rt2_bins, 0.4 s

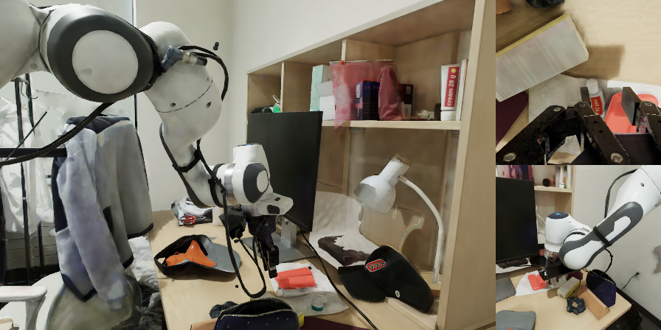R 706 101 81, 19 -8 -98, 30 95 -2, 37. Camera 234 -495 472, 54 83 -14, 84 -55 2

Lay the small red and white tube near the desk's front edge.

0 130 122 127 128 128 129 147
